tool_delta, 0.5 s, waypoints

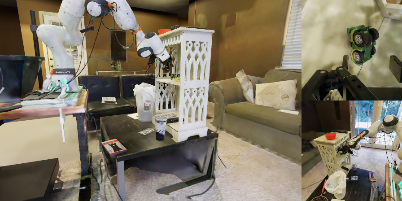R 160 34 1286, 49 64 59, 30 -76 58, 59. Camera 517, 0 21 98, 100 0 0

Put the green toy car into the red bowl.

R502495572502491507501
